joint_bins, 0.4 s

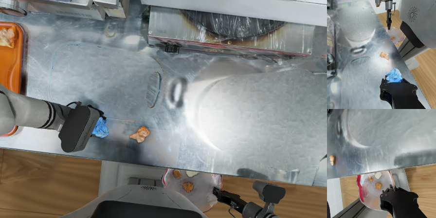R joints -51 107 -84 -113 -115 -90 157, 10 -232 -61, 9 49 -87, -15 -86 -49, 4. L joints -36 -56 128 116 80 67 -120, 199 165 73, -12 -36 -93, -93 36 -1, 37. Camera 278 15 808, -2 -4 -100, 12 -99 4

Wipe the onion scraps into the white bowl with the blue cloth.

128 128 128 128 128 128 128 0 167 146 106 117 114 132 163 0
